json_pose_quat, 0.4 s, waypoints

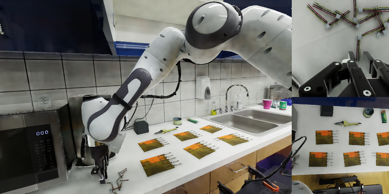R 448 489 23, -1 -2 -100, -92 40 0, 21. Camera -46 487 424, 91 -39 -13, -40 -91 -5
{"arm": {"position": [0.448, 0.489, 0.023], "rotation": [0.012, 0.546, -0.837, 0.007], "gripper": 0.021}}

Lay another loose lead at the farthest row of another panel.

{"arm": {"position": [0.446, 0.488, 0.009], "rotation": [0.000, 0.545, -0.838, 0.000], "gripper": 0.020}}
